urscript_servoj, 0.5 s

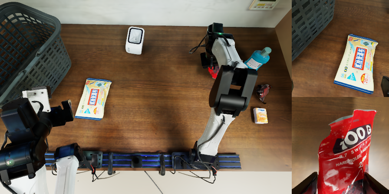R joints -7 122 97 -53 20 -10, 447 -361 83, 16 -36 -92, 2 -93 37, 45. L joints 15 29 53 -66 4 3, 167 280 256, 73 14 -67, 19 -98 1, 95. Camera -29 -26 843, 37 -1 -93, 1 -100 1
servoj([-0.1199, 2.1218, 1.6926, -0.9308, 0.3469, -0.1799]) # right
rq_move(136) # right
servoj([0.2625, 0.5007, 0.9208, -1.1495, 0.0629, 0.0500]) # left
rq_move(1) # left

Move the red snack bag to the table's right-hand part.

servoj([-0.2114, 2.1768, 1.7520, -0.8107, 0.4134, -0.3180]) # right
rq_move(255) # right
rq_move(0) # left
